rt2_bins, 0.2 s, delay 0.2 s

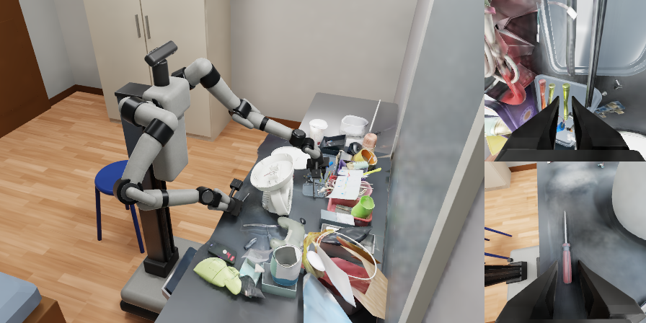R 299 -25 13, 10 70 -71, 99 -15 0, 34. L 592 314 17, 24 12 -96, -96 -12 -26, 21. Camera 768 -1210 1123, -29 77 -56, 94 35 0

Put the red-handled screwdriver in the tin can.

0 128 128 128 128 129 128 201 127 128 127 128 128 128 222
